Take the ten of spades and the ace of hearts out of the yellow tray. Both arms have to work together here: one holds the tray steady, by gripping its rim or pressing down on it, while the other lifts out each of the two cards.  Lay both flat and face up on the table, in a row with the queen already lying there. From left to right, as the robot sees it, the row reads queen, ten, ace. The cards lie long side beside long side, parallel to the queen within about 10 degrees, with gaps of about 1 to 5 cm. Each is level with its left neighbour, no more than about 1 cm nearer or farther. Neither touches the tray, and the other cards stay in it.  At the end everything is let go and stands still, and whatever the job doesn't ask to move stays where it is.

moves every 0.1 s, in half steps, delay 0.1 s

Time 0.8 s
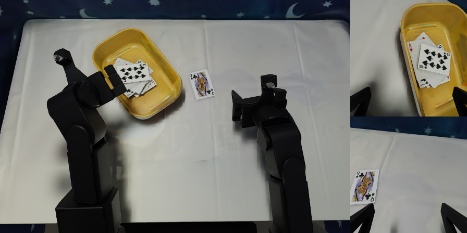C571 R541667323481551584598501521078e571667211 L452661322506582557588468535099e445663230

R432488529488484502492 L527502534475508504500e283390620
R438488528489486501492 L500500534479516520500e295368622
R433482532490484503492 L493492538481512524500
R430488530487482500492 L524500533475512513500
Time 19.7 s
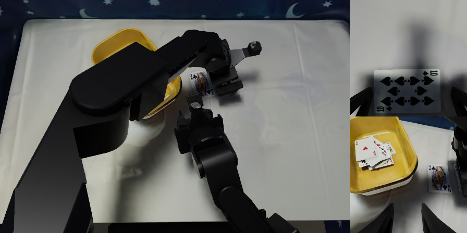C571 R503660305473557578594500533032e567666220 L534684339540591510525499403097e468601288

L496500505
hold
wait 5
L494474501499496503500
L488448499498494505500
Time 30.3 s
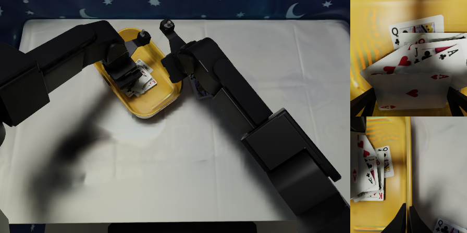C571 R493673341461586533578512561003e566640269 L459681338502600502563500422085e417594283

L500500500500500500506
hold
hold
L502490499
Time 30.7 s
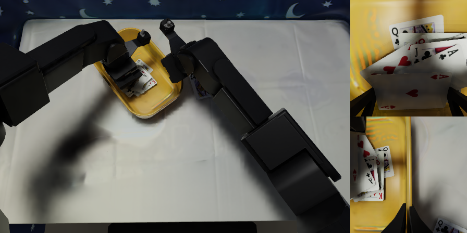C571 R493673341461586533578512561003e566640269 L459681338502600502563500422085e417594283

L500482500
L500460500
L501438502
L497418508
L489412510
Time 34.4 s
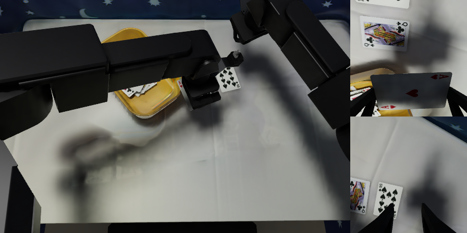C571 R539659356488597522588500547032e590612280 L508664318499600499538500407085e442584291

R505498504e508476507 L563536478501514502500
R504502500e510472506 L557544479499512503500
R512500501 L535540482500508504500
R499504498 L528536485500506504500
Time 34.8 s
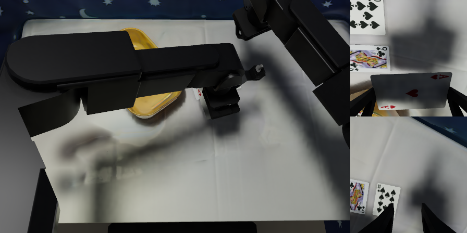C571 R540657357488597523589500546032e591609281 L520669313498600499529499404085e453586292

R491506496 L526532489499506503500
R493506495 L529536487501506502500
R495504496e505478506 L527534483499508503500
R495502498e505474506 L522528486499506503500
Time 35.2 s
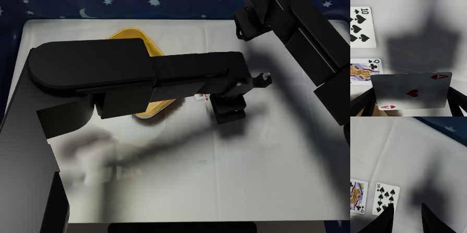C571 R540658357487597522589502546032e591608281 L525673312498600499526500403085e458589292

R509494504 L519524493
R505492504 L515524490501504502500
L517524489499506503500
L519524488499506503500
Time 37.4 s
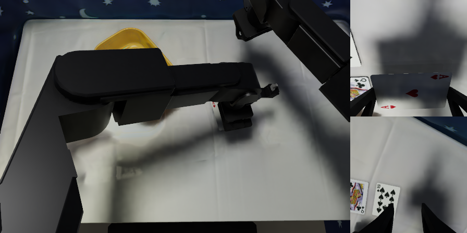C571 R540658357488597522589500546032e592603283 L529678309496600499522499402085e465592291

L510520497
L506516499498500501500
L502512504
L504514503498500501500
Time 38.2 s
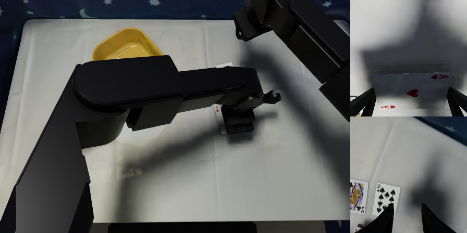C571 R540658357488597522589500546032e592603283 L532684308496600495519496402085e470596289

L500506500
L501504497e496512497
L500502500500500500514e495512498
L504500498499498498508
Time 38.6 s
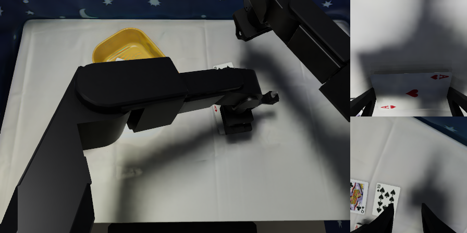C571 R540658357488597522589500546032e592603283 L531686309494600496518497402087e470597289

hold
hold
hold
hold
L500498500499500498508
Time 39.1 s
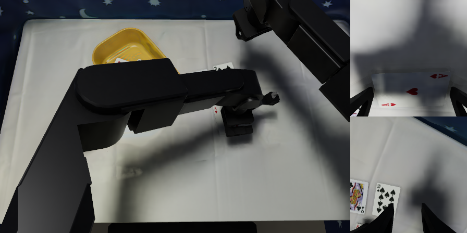C571 R540658357488597522589500546032e592603283 L532686308494600496518497402093e470598289

L500498500499500498508
L498500501500500500505
hold
hold
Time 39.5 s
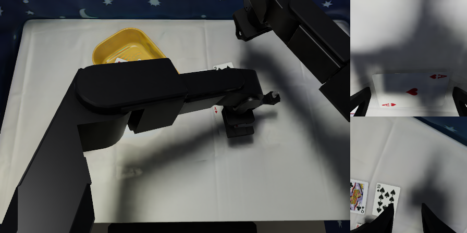C571 R540658357488597522589500546032e592603283 L532686308495600496519497402099e469598289

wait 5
L497478499503496492500
L500454500503490485500
R490506494506504503514 L481438485505490475500
R480512488512510505514 L469430480511488469500
R480512483509504504508 L469450471505496479500
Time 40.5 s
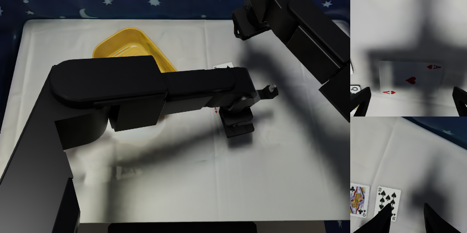C571 R539657358487595527590500543041e592604282 L530679308508600500528498404099e459597290

R477528474509508504523e507524487 L469462462506498481500e413508493
R477528478516516505523e505532484 L473458458509494475500e407514485
R473522474513508504513 L464464449503494476500
R463532468513508507523 L452474451506494481500
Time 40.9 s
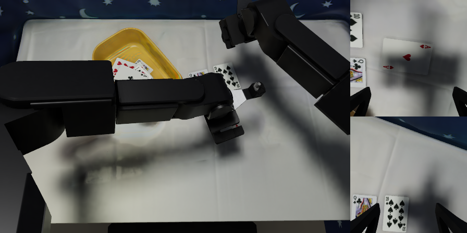C571 R535658356487592537594499534066e593607281 L525671304522597507533499406099e442597290

R466526475517512507522 L463468451509494477500
R460524471513508507513 L462468450507496478500
R467514479507504505500 L476482467502498487500
R477504491 L485484472502500490500
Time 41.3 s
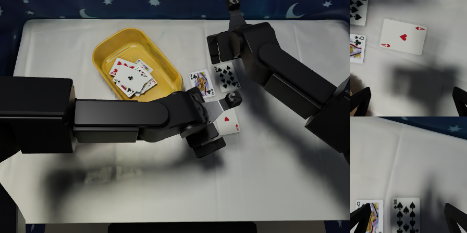C571 R530665351488587548597499526088e592615278 L514667296534593514539500408099e425599285

R493498499 L487480480505496488500
L478482480504496491500
L482488482503496492500
L490486485504498491500e474516484
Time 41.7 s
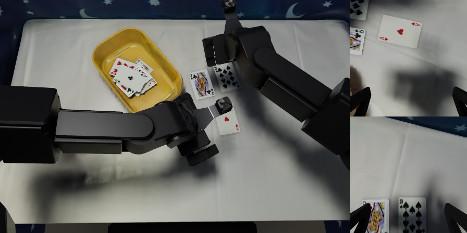C571 R528665351488587548597499526088e591616277 L511664293539590518542500409099e419600282

L490488485503498494500e476516483
R498504496 L488490486502498495500
R497502499 L490490489502498495500
L487488493503496494500
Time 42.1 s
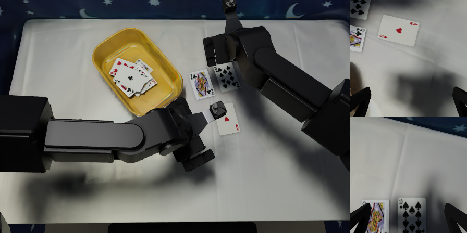C571 R528665350487586549597500526088e591617277 L510663290542588520543500410099e415602279

L490492494
L495496494
L500496500
hold
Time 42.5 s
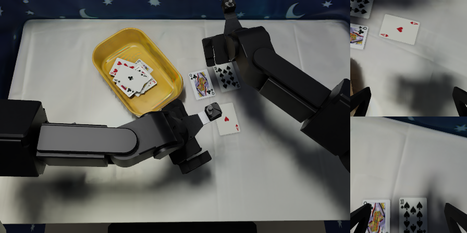C571 R528665350487586549597500526088e591618277 L508662290544587522544500410099e412603278

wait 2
Re494524489
Re487550475
R494510492496500505500e479568468
R499514494e471570466
R509506500e467568463
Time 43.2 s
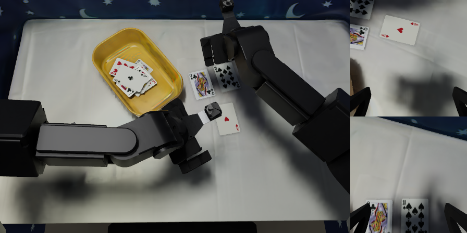C571 R526664350486586549596500528088e588625273 L508661290544587522544500410099e412602278

R513500502e462570461
R510506497e453574457
R507514492495502498500e445574454
R511514494495504498500e438570455
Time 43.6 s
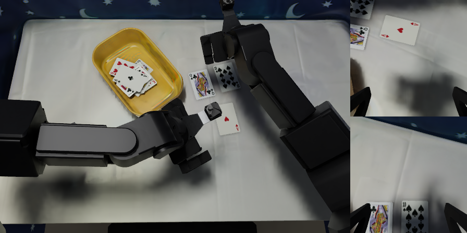C571 R526663351486585550596500528088e582635268 L508661290544587522544500410099e412602278

R514508497e435564457
R513508495e430560457
R511512492e423556457
R510516493e423548461
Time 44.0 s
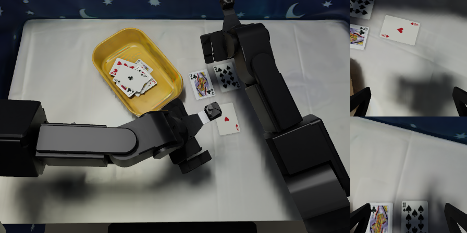C571 R526662352486585550596500527088e574643264 L508661290544587522544500410099e412602278

R510514493
R511510494
R512508496
R507506496
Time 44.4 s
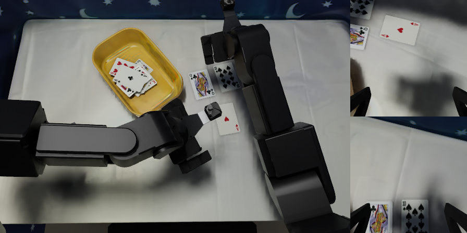C571 R527663351487586549597500526088e567648260 L508661290544587522544500410099e412602278

R500506496
R499504498
hold
hold
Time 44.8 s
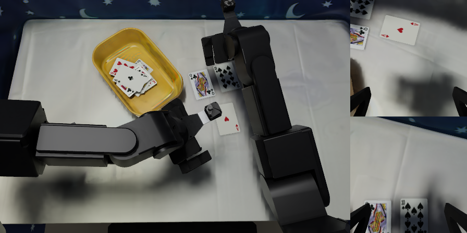C571 R527664351487586549597500526088e565649259 L508661290544587522544500410099e412602278

hold
hold
hold
R503506476503500501500
R506512452504502500500
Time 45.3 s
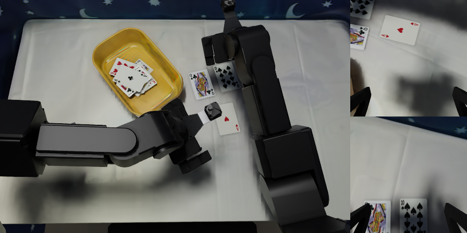C571 R527664350487586549597500526088e565650258 L508661290544587522544500410099e412602278

R509516430507502501500
R508508428510502502500
R512496442512502501500
R514496441512502501500e534522444
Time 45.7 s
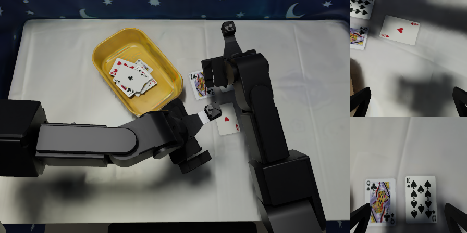C571 R528670337487586550597501524088e565657246 L508661290544587522544500410099e412602278

R515500438512502501500e536522439
R510504436511498499500
R503506433510500502500
R505500436511500499500
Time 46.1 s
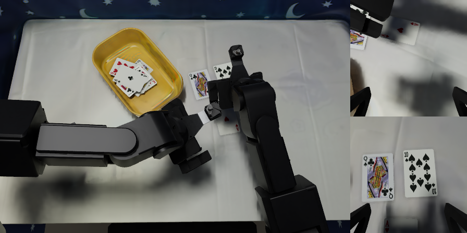C571 R531673327487584553598501521088e569662235 L508661290544587522544500410099e412602278

R508500442509500500500
R506496463507500501500
R504496473506500499500
R502498478508500498500
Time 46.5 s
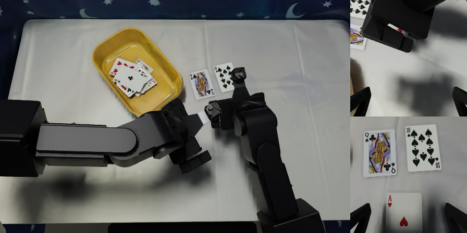C571 R532676315488582556598501520088e571665222 L508661290544587522544500410099e412602278

R502504474506498499500
R502508474e520500474
R504500482506498499500
R502496487506498499500
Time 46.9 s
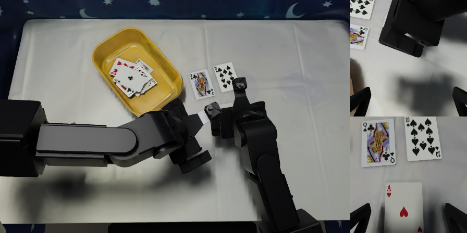C571 R532678311488581558598501519088e572666217 L508661290544587522544500410099e412602278

R499498485
R500498487
R500498487504498500500
R502496490
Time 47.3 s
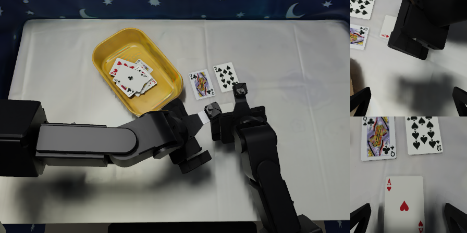C571 R533680309488580559598501519088e572666214 L508661290544587522544500410099e412602278

R501494493
R502490499
R500488500
R500488500
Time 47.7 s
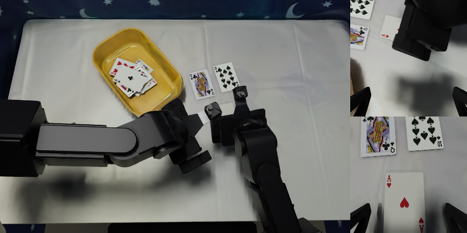C571 R533680308488580559598501519088e573666213 L508661290544587522544500410099e412602278

R500492500
R500496500
hold
hold
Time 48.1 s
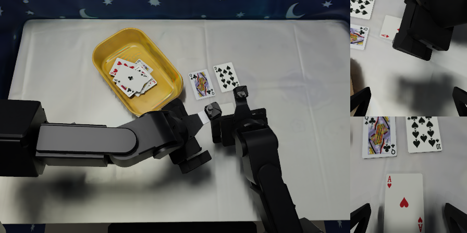C571 R533679308488579560598500519088e574666213 L508661290544587522544500410099e412602278

hold
R498506501
R496510505503500501500
R495518503
R496520500
R496526500
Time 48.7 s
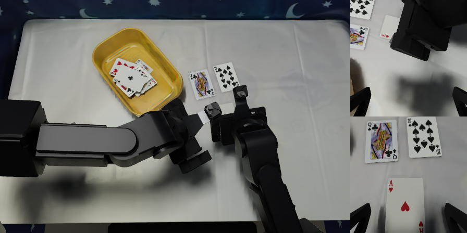C571 R532678309487577563598500520088e574666213 L508661290544587522544500410099e412602278

R495526503497500499500
R492528502
R494524501
R496522500
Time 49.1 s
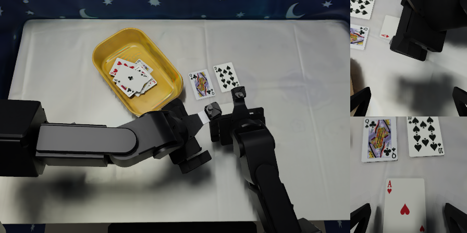C571 R532681310488577563598499520088e574666213 L508661290544587522544500410099e412602278

R496520500
R495520498
R495518496
R495514496
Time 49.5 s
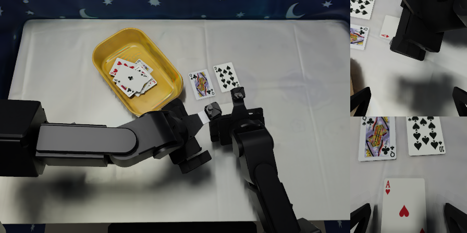C571 R532683310488577563598499520088e574666213 L508661290544587522544500410099e412602278

R494514497
R495512498
R495512498
R495508498
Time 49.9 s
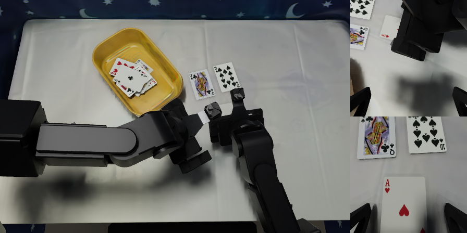C571 R532684310488577562598499520088e573666213 L508661290544587522544500410099e412602278

R496504500
hold
hold
hold
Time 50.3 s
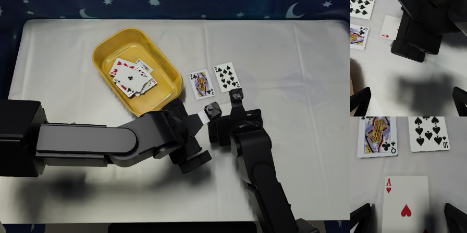C571 R532684310488578562598500520088e573666213 L508661290544587522544500410099e412602278

hold
R500502500
R500504500
R500504500
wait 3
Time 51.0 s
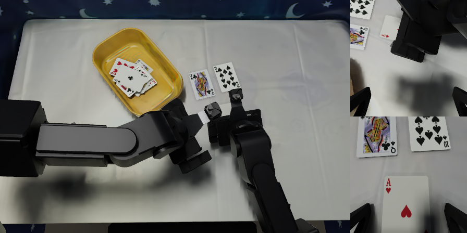C571 R532685310488578562598500519088e573666213 L508661290544587522544500410099e412602278

R502502499
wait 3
R500502500502500499495
R500502500502500499495
R499502498500500500492
R502502499500500500492
R502502499500500500492
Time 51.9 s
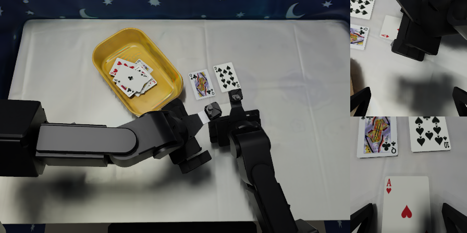C571 R531685310488577563598499520080e573666212 L508661290544587522544500410099e412602278

R502502499500500500492
R502502499500500500492
R504502498500500500492
R503502501500500500492
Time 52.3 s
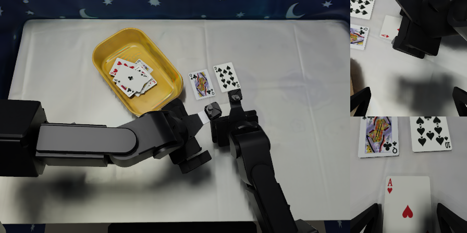C571 R531685310488577563598499520068e573666212 L508661290544587522544500410099e412602278

R502500499498500501492
R500500500498500501492
R500500500500500500492
R501500502500500500492
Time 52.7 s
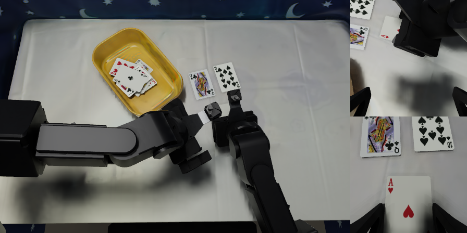C571 R530685309487577562598500520058e573666212 L508661290544587522544500410099e412602278

R503500501500500500492
R503500501500500500495
R500500500500500500495
R500500500500500500506
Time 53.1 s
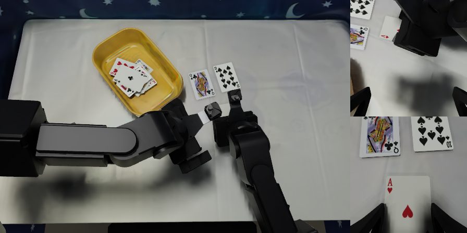C571 R531685309487577563598500520055e573666212 L508661290544587522544500410099e412602278

hold
R500492500
R500484500
R515466524
R529448551502498499500
R544454572
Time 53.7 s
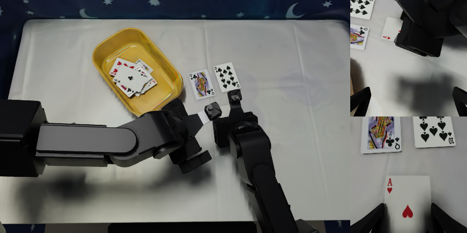C571 R531685309486580559598501522055e573666214 L508661290544587522544500410099e412602278

R553462589508500498500
R551480580
R550486575504500498500
R549482576
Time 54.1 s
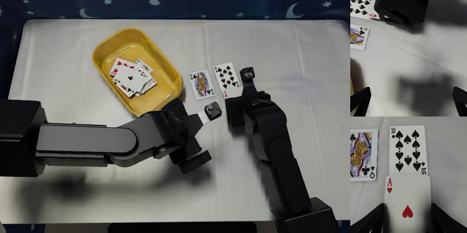C571 R539681321485580559597501524055e579663224 L508661290544587522544500410099e412602278

R550480573504502498500
R535480554
R527482547
R520484543503498501500
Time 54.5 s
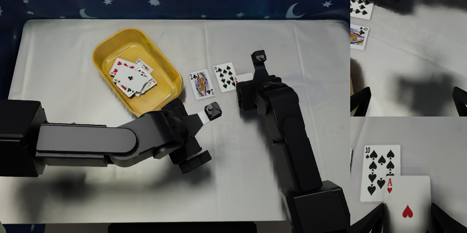C571 R546681331486580559597500524055e582660232 L508661290544587522544500410099e412602278

R526482545
R528476544506502499500
R520478535
R513480529
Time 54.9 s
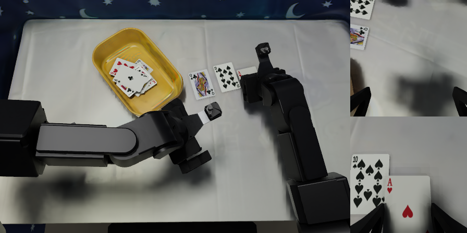C571 R549681336485580558597500525055e584657236 L508661290544587522544500410099e412602278

R513478529
R514476531
R516476530
R516476530
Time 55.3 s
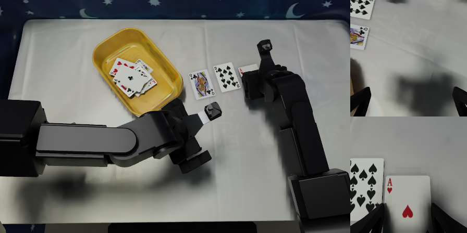C571 R550682338485580558597500526055e585656238 L508661290544587522544500410099e412602278

R511476526
R508476520
R504476516
R504476516
